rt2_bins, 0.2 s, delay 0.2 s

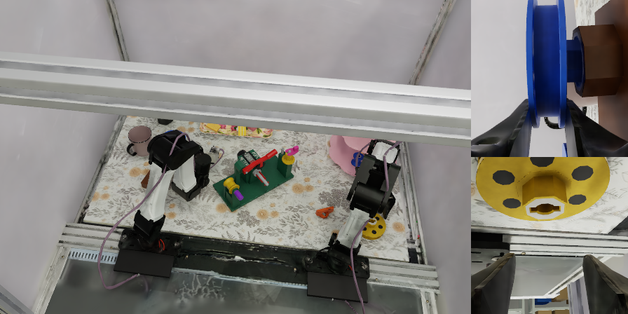R 158 -422 83, -24 -13 -96, 26 -96 6, 51. L 351 288 82, 87 49 -9, -7 -5 -100, 22. Camera -585 -59 1262, 62 8 -78, 13 -99 0

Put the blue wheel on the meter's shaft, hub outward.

0 130 149 137 141 122 129 102 128 129 132 131 132 128 254
